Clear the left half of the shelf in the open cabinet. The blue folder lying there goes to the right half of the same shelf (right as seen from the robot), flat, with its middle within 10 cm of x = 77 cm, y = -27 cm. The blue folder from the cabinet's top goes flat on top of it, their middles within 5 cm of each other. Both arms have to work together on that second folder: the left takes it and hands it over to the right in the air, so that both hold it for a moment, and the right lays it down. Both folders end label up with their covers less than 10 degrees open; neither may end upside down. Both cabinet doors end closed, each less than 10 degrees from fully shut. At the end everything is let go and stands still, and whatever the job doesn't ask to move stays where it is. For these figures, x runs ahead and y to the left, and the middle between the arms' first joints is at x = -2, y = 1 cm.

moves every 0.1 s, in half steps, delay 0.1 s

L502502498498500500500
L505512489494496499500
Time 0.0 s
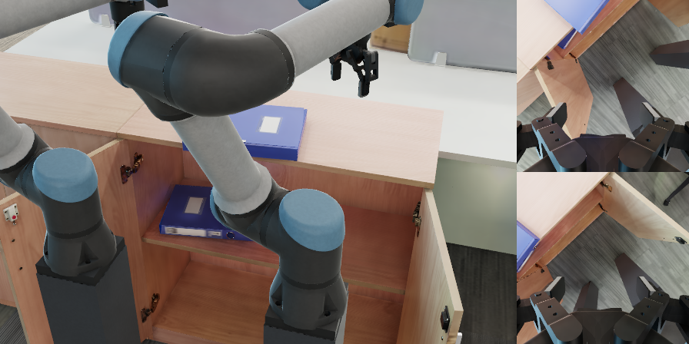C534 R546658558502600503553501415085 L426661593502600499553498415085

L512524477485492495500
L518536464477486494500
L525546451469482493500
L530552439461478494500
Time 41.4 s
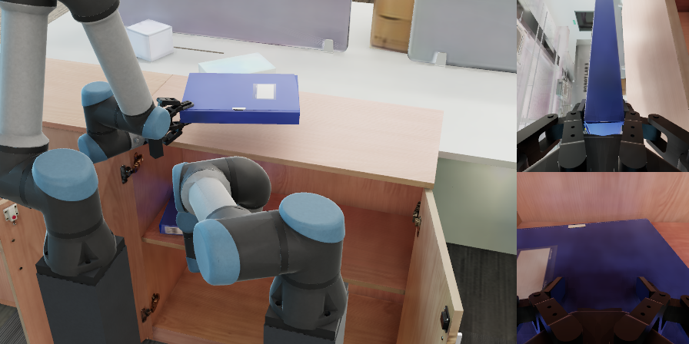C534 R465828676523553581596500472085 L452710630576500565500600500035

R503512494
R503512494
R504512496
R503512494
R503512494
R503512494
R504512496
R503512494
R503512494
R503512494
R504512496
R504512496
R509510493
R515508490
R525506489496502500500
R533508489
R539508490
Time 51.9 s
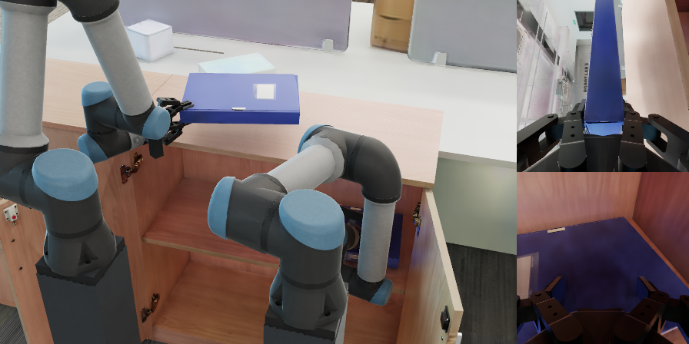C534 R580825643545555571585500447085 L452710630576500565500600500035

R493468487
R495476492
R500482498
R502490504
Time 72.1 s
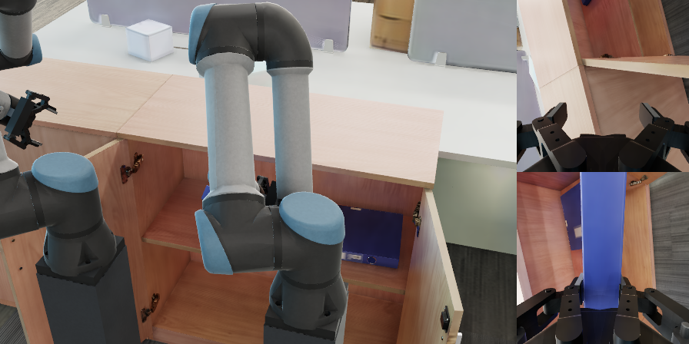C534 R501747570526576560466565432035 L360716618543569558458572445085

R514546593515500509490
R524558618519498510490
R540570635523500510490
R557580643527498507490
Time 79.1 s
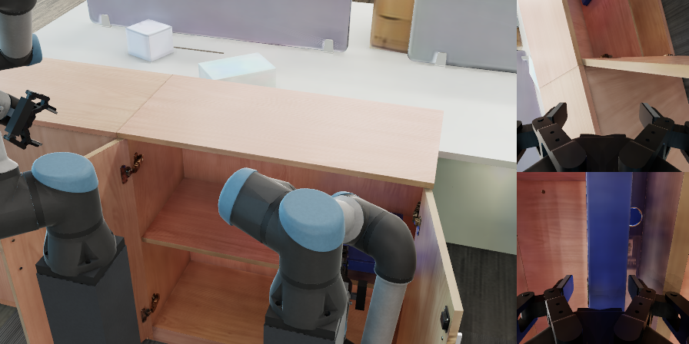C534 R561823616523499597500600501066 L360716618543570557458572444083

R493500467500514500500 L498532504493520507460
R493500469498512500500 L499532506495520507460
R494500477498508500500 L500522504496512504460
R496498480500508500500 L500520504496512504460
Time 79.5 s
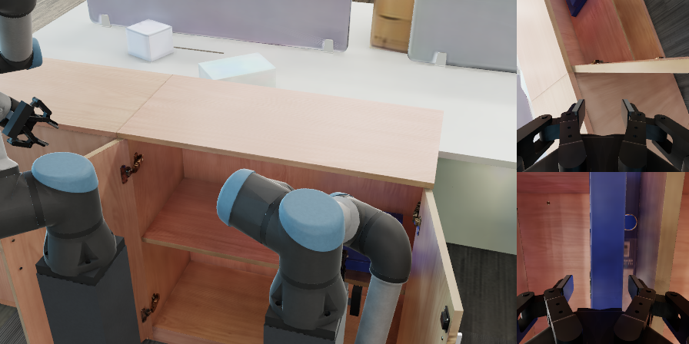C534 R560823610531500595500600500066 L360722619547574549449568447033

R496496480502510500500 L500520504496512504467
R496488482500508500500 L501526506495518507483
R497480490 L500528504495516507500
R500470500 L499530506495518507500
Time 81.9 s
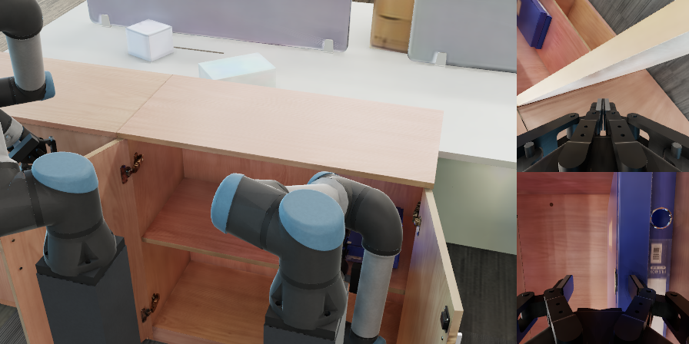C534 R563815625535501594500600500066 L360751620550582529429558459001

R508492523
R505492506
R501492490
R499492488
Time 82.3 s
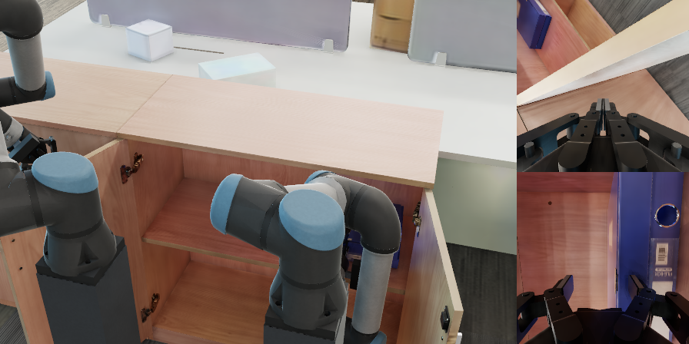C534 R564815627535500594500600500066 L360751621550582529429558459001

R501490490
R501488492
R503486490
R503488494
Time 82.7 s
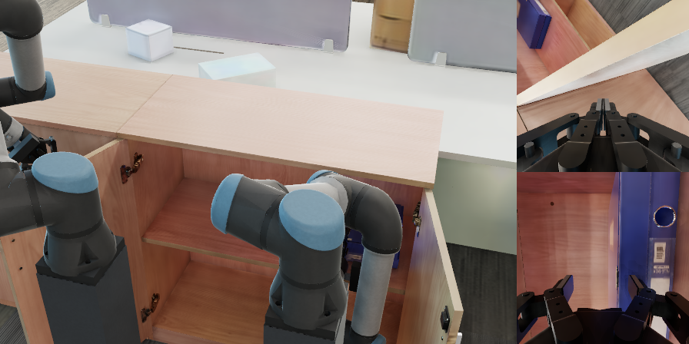C534 R563814625535500594500600500066 L360751621550582529429558459001

R504486496
R504486498
R504484496
R504486496
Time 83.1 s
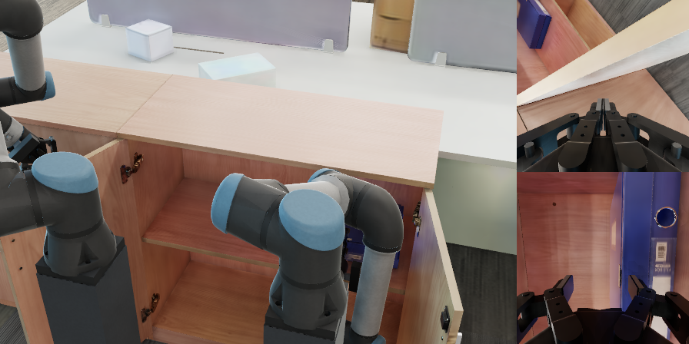C534 R563812623535501594500600500066 L360751621550582529429558459001

R504488498
R506488497
R506488497
R506488497
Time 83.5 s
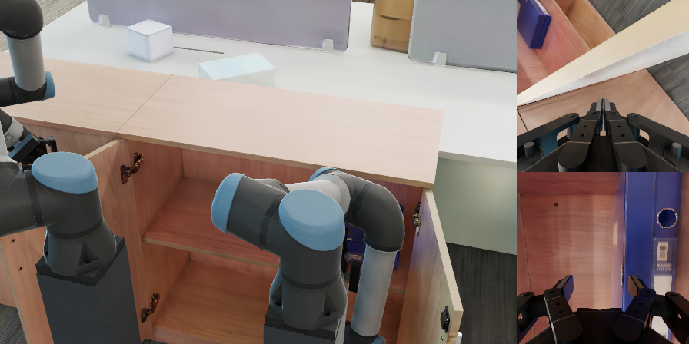C534 R562811622535501594500600500066 L360751621550582529429558459001

R504490500
R504490500
R504490500
R504488500
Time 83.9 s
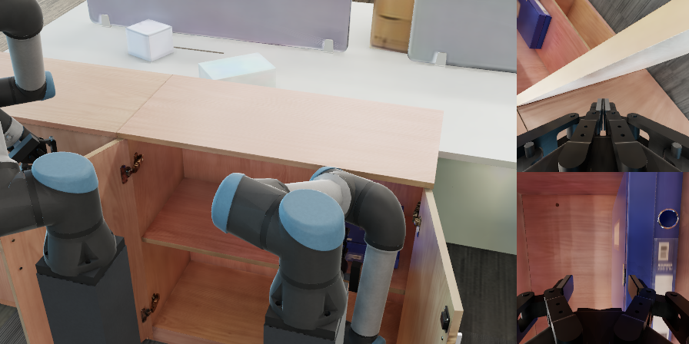C534 R562811621535501594500600500066 L360751621550582529429558459001

R506488499
R506488499
R506490499
R504490500
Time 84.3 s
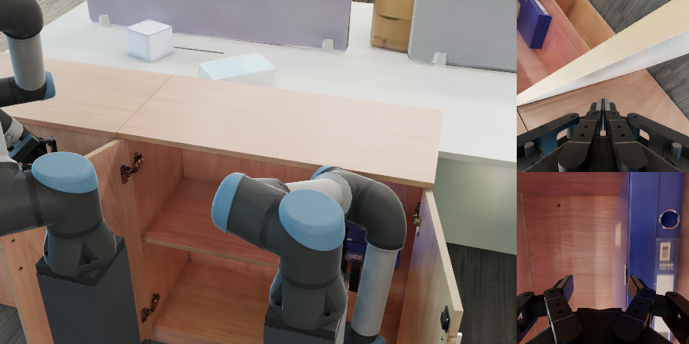C534 R562810621535500594500600500066 L360751621550582529429558459001

R504490500
R504490500
R506492501
R506492501
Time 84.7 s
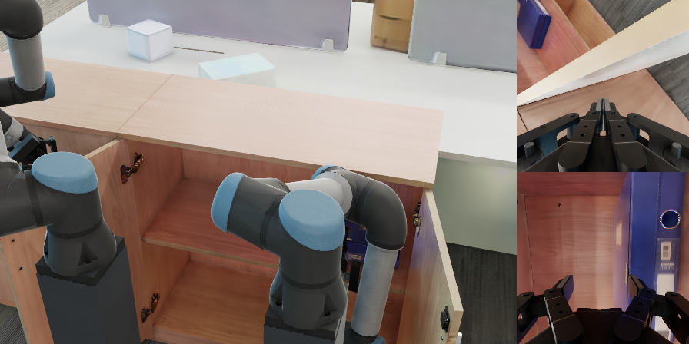C534 R562809620535501594500600500066 L360751621550582529429558459001

R506492503
R504494504
R504496502
hold
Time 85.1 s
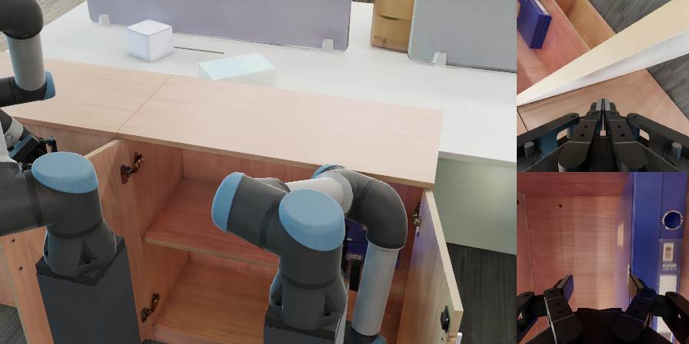C534 R562809620535500594500600500066 L360751621550582529429558459001

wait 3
R504498502498500500500
R513494505492502501500
R527488507484504502500
R541482506474506501500
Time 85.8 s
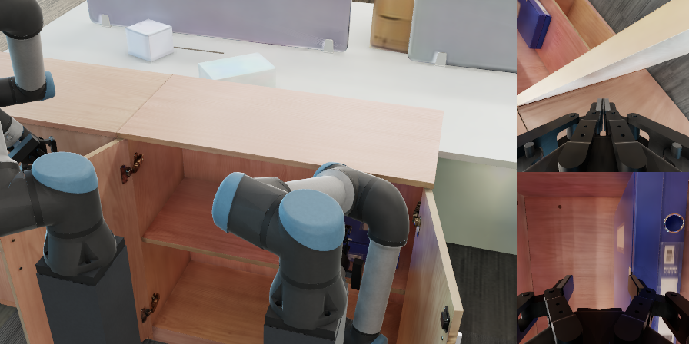C534 R565807621536504593499600495066 L360751621550582529429558459001

R550476501468506501500
R556470492460506504500
R554464482456506506500
R547458467452506507500
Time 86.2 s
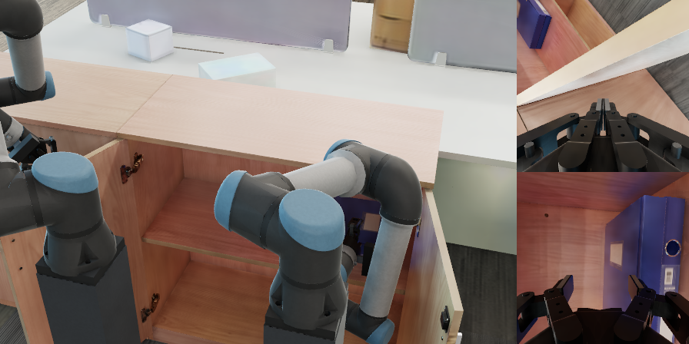C534 R574802620539527588496596472066 L360751621550582529429558459001

R535452450450502507500
R521448431449500509500
R508446417449498513500
R490444404451496515500
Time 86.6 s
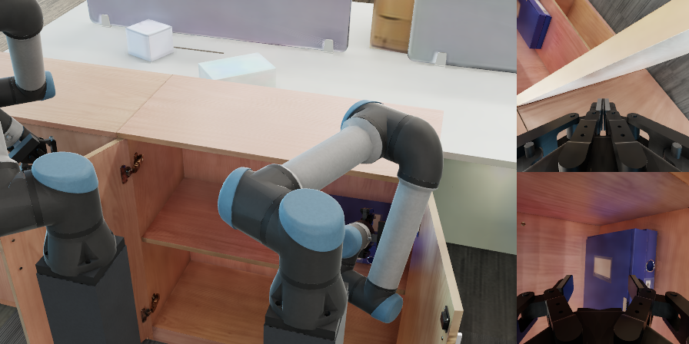C534 R578794611537553576492584446066 L360751621550582529429558459001

R476444398453494515500
R461444395457492516500
R451446396461492516500
R448450403467494515500
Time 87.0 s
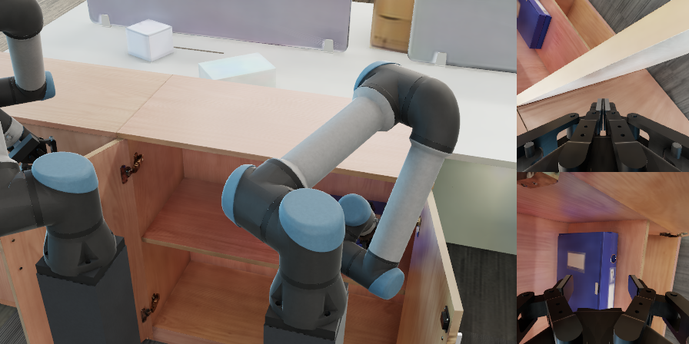C534 R573784592528576559487564424066 L360751621550582529429558459001

R449458419475494513500
R459470438481496510500
R474482460489496507500
R488492481494498503500
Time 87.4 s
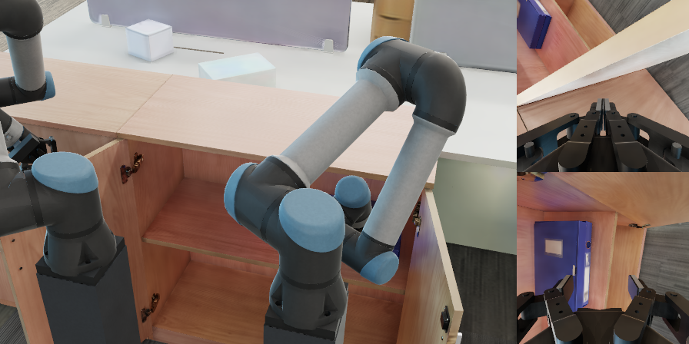C534 R565777578520586547486550415066 L360751621550582529429558459001

R497498494
hold
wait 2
R506494501
R522474504502500500500
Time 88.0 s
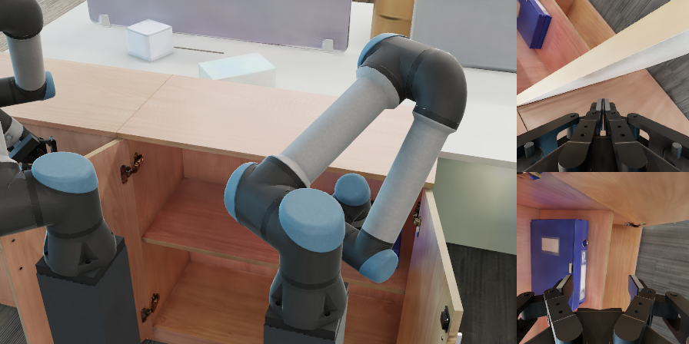C534 R564776577519587546486549414066 L360751621550582529429558459001

R549444505504498498500
R571414503507496493500
R584390497507494491500
R589376487509494489500
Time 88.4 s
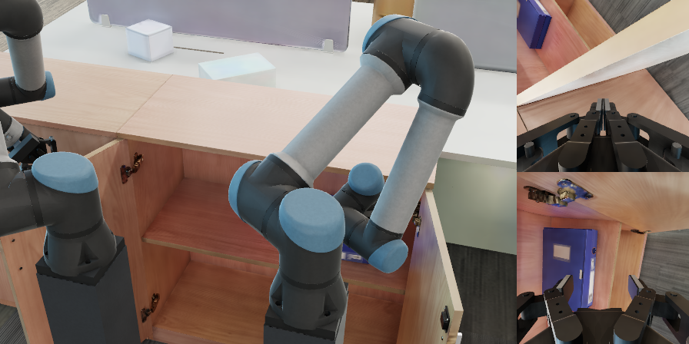C534 R576762578521585549489552415066 L360751621550582529429558459001

R586366477509494487500
R579366468509496487500
R566372461509496485500
R552388458509496485500
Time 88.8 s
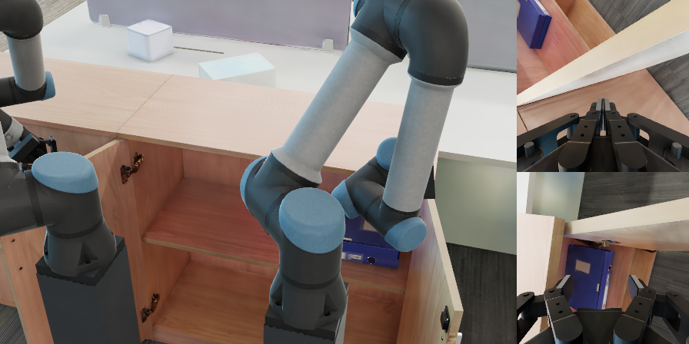C534 R589741573525580554496556418066 L360751621550582529429558459001

R536408460507496487500
R525430469503498490500
R514456478501498494500
R505482491
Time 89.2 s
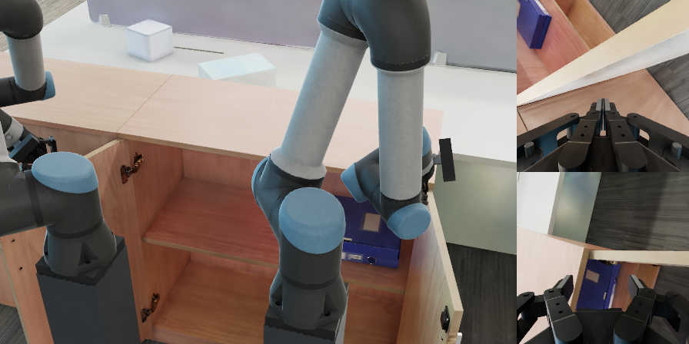C534 R596723566531576557503559420066 L360751621550582529429558459001

hold
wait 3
R506506495498502500500
R524514481492502503500
R546526463482502506500
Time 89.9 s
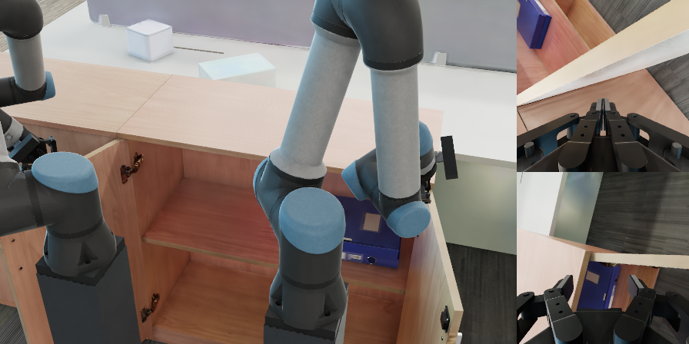C534 R597724565531577557502559419066 L360751621550582529429558459001

R565532443473500509500
R571534428469498511500
R570530418467496515500
R560522415470496517500
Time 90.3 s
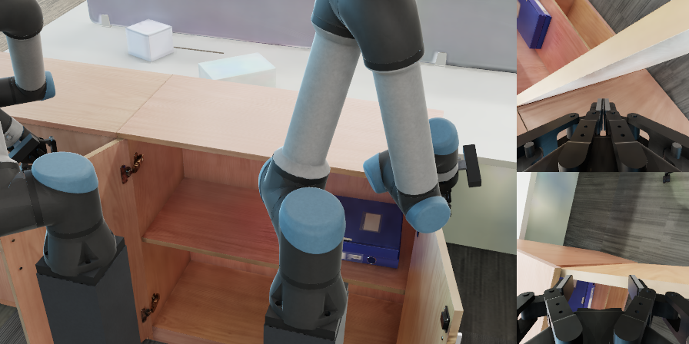C534 R609730553523588541499542409066 L360751621550582529429558459001

R548514421473496515500
R533506434479496512500
R522502458487496507500
R510498481494498505500
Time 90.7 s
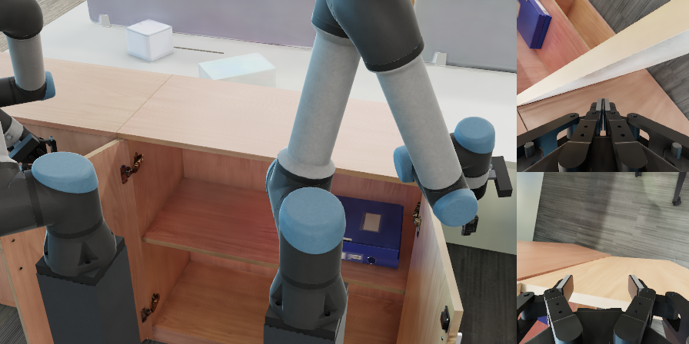C534 R616733541514595528498529404066 L360751621550582529429558459001

R505498493
R504496500
R504496500
hold
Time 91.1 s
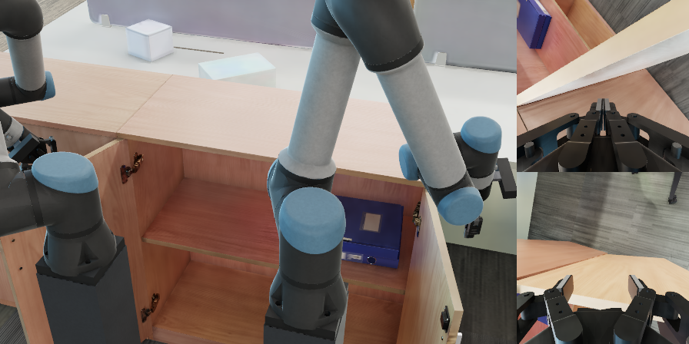C534 R616732540514595528498528404066 L360751621550582529429558459001

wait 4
R500512500500500498460 L509500493
R500524500500500498460 L517500486
R498528500500500500460 L519500486
R498530500500500502460 L515498488
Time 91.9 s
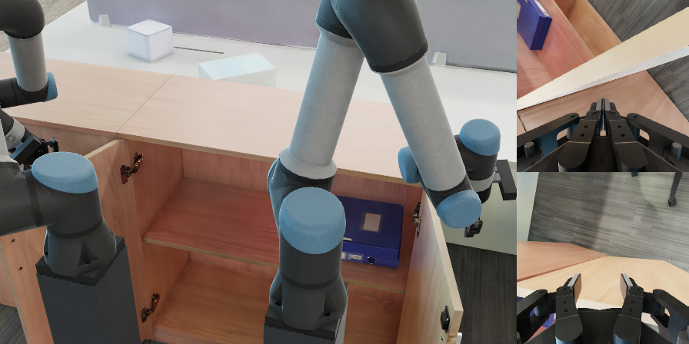C534 R617735540515595528499528404031 L362751619550582528429558459001

R496532500500500502469 L513496491
R496530500500500500479 L511496491
R496530500500500500493 L509496493
R496532500 L507496493
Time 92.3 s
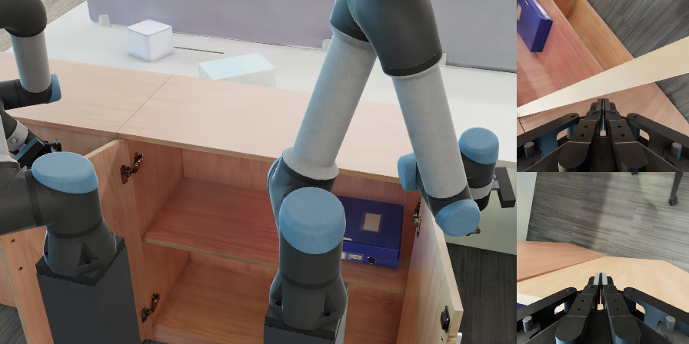C534 R617739540515595528499528404001 L364751617550582528429558459001

R496538500 L507496493
R494538501 L507496493
R494528501 L506496495
R490524501 L508496495
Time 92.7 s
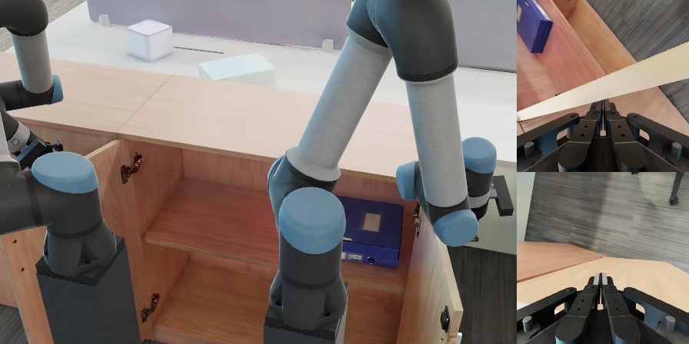C534 R617745540515595528499528404001 L366751616550582529429558459001

R488524501 L507496493
R482528500 L513496491
R478524500 L515496488
R476518502 L519496486
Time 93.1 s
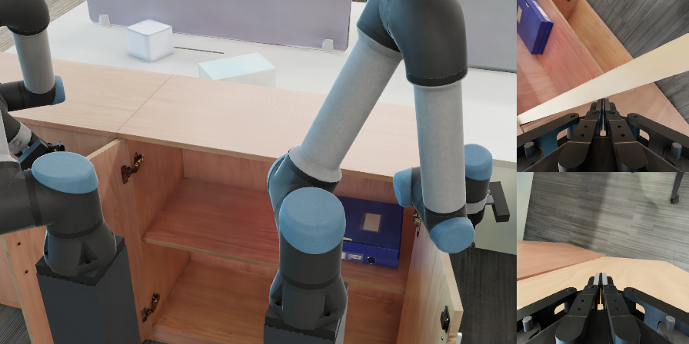C534 R615749540515595528499528404001 L368751614550582529429558459001

R476514502 L521496486
R478510502 L524496483
R478508502500498502499 L526496483500498500499
R482508502 L522496484
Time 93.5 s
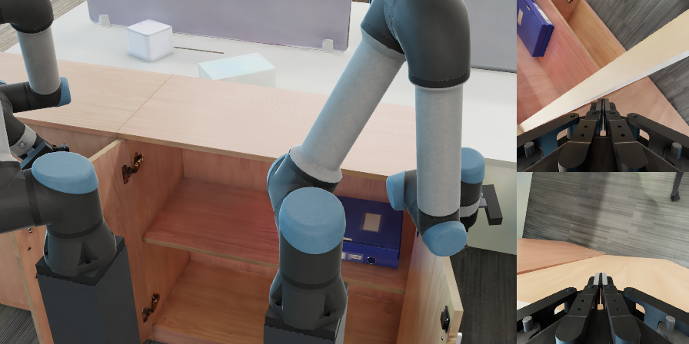C534 R612750540515595528499529404001 L372751611550582529429558459001

R482506502 L523496486
R484504502 L525496485500498500499
R482504502500498502499 L529496485
R484502502 L529496485500496500499
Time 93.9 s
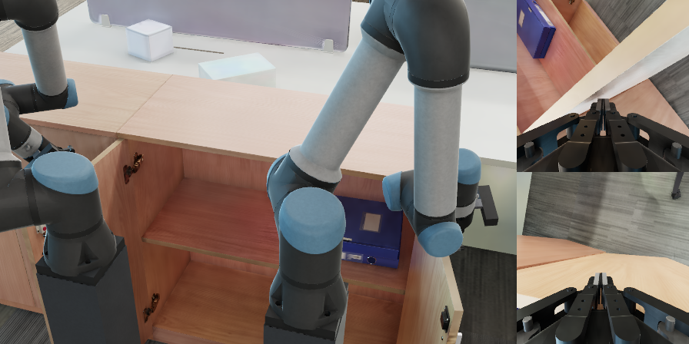C534 R610751540514595528499529404001 L376751609550582529430558458001

R486502501500496500499 L519496488
R484502502 L519496490
R480502502500494500499 L519496490
R472502503500494502499 L527496491500498500499
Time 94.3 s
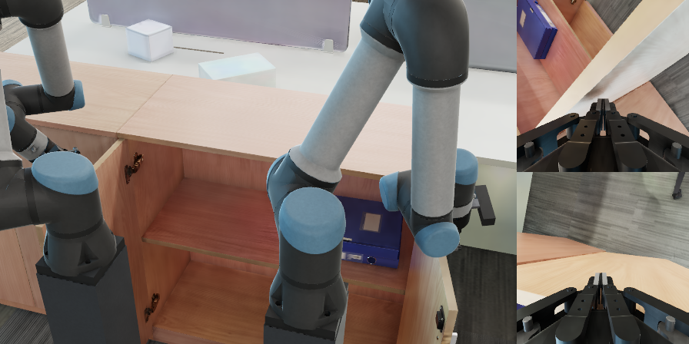C534 R608751540514595528501529404001 L380751607549582530430557457001

R466502503498490502499 L529496491
R462502506498490502499 L531498491500496500499
R460502506500488500499 L531498491
R460502506500490500499 L531496491502496502499
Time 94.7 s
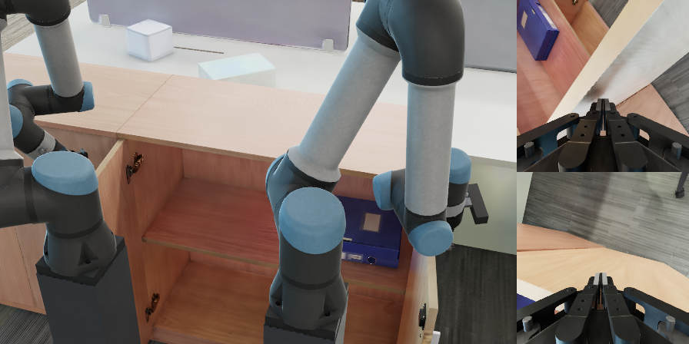C534 R602751541512595529507528404001 L386751605549582530431557455001

R462502504500490500499 L529496491
R464502506500490502499 L529496493500496500499
R463502508500490502499 L530498495
R463502510500490502499 L532496497
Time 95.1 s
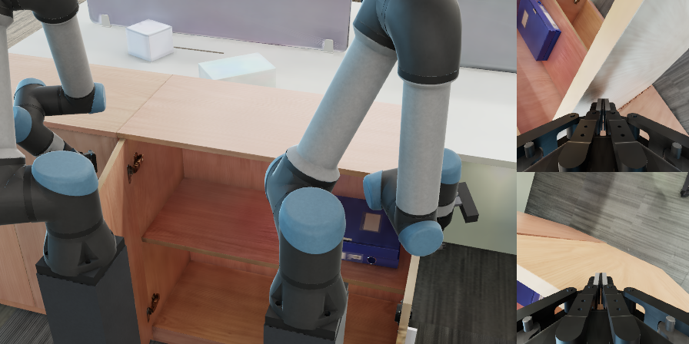C534 R597751542511595530512528405001 L390751604548582531432557454001

R461502510500490500499 L534496497502498500499
R463502510500488500499 L534496497
R463502510500490500499 L530496495502496500499
R465502512500490502499 L530498499
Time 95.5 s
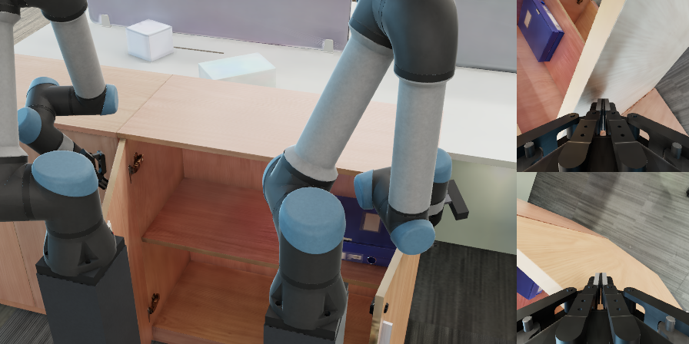C534 R592751543509595530518528406001 L396751603548582532433558454001

R463502514500490502499 L530498501
R463502516500488502499 L532498503500498500499
R461502516500490502499 L532496501
R463502516500490502499 L532496503500496500499
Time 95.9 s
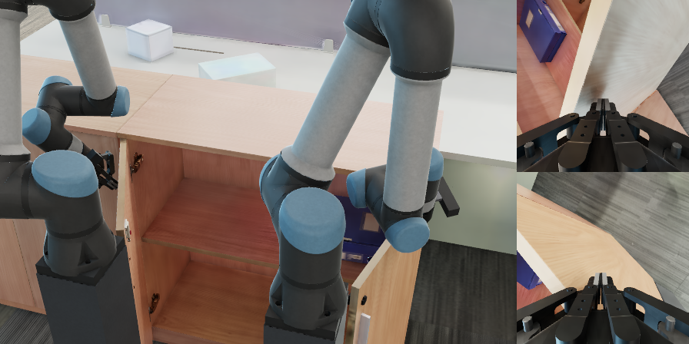C534 R586751546507595531524528407001 L402751603547582533433557452001

R465500514500490500499 L530496503
R467500515500490500499 L531496505
R468500517500490500499 L531496505502498500499
R468502519500490502499 L531498507
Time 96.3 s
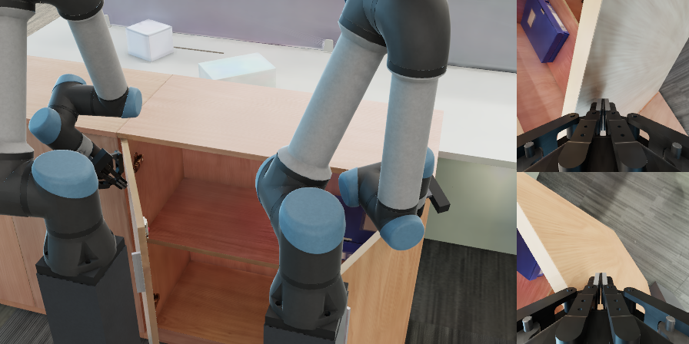C534 R581751548505595531529528409001 L408751604547582533434557451001

R466502520500490500499 L531498507500496500499
R466502520500490500499 L531498509
R468502519500490500499 L531496507500496500499
R470502519498490502499 L529496507
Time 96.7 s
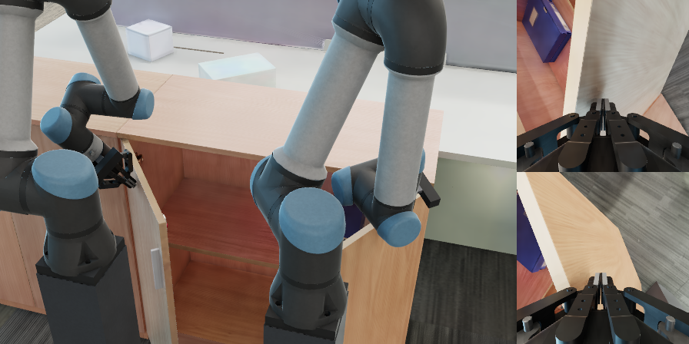C534 R576751552504595531535528411001 L414751605546582534435557450001

R470502519498490502499 L529496509
R474502517500492502499 L525496509502498500499
R478502516500492502499 L513490505
R478502518500492502499 L502484500
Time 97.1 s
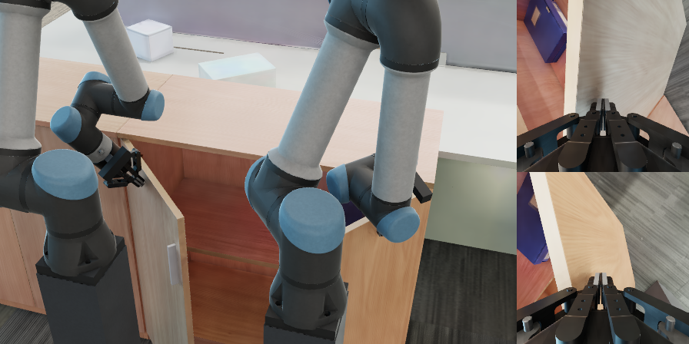C534 R572751555501595531539528413001 L418751606545582535436557449001

R476502521500492500499 L493480495
R478502520500492500499 L489478491
R480502520500492500499 L487476491
R482502518500492502499 L489476493
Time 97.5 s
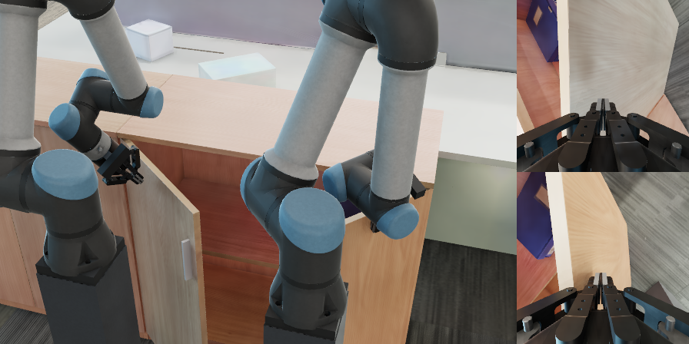C534 R568751559500595531544528415001 L417747605545582535436557449001

R480502518500492500499 L491476495500498500540
R480502520500492500499 L491474495500498500540
R485494510500494500499 L491472495500500500540
R494488499 L491472495500500500540
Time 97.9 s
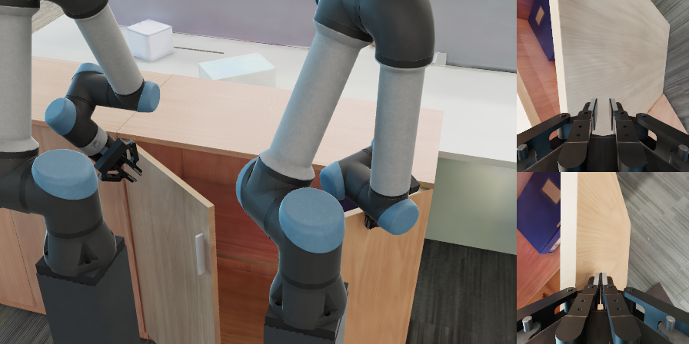C534 R566751562498595531548528417001 L416743604545582535436557449028

R501482488 L492470497500500500540
R503482486 L494470497500500500540
R503482488 L494472497502500500531
R501482492 L494476499502500500518
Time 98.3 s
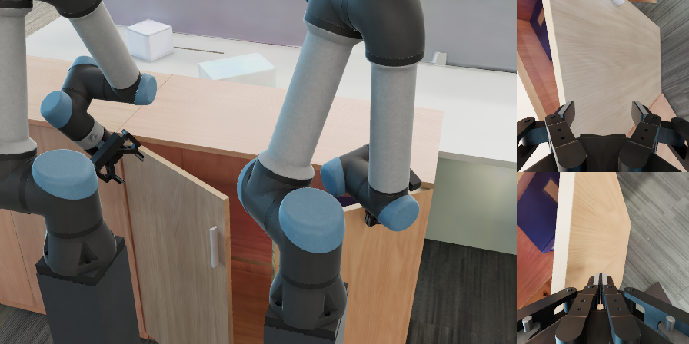C534 R566747560498595531548528417001 L415739603545582535436557449074

R499482494500498502540 L494478499502500500505
R501480492500498500540 L494476499
R501480494500500500540 L496482498
R501482494500500500540 L498490500
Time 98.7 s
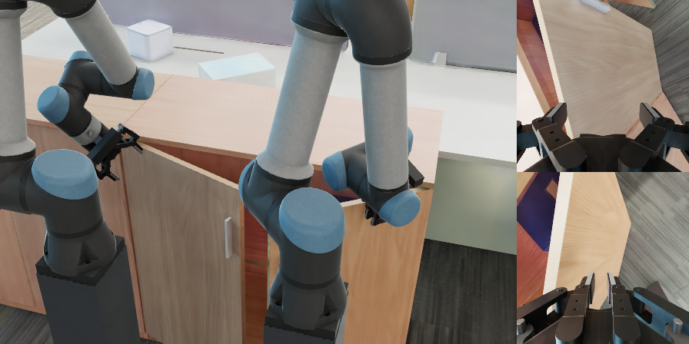C534 R567744559498595531549528418023 L414735603545582535436557449085

R499484494500500502540
R501486494500500500540
R502486496500500500530
R502488496500500500516
